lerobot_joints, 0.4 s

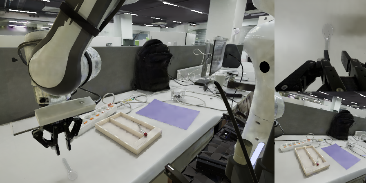R joints 51 33 -7 -114 7 147 39, 433 429 93, -1 0 -100, 0 100 0, 29. Camera -6 516 407, 70 -65 -31, -68 -73 0
{"j1.pos": 51.5, "j2.pos": 32.5, "j3.pos": -6.7, "j4.pos": -113.9, "j5.pos": 6.7, "j6.pos": 147.1, "j7.pos": 39.3, "grip.pos": 33}

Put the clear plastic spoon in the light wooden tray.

{"j1.pos": 48.9, "j2.pos": 35.9, "j3.pos": -6.9, "j4.pos": -107.5, "j5.pos": 6.1, "j6.pos": 144.1, "j7.pos": 37.0, "grip.pos": 33}
